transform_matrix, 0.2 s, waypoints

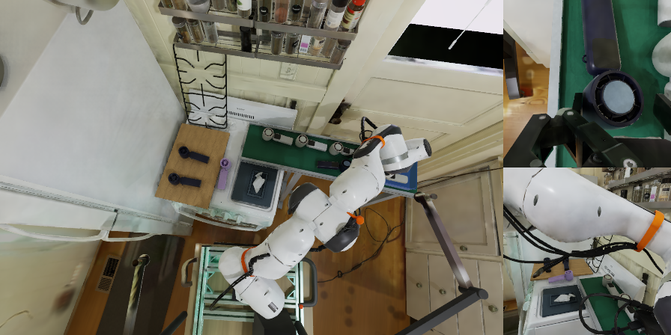R 512 -442 118, 9 48 -87, 99 -16 2, 72. Camera 132 -7 1152, 31 3 -95, 6 -100 -1
matrix: 0.132 0.987 0.092 0.512 0.864 -0.160 0.477 -0.442 0.486 0.017 -0.874 0.118; gripper: 0.072

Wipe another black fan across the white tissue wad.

matrix: 0.163 0.984 0.065 0.506 0.909 -0.176 0.379 -0.395 0.384 -0.003 -0.923 0.171
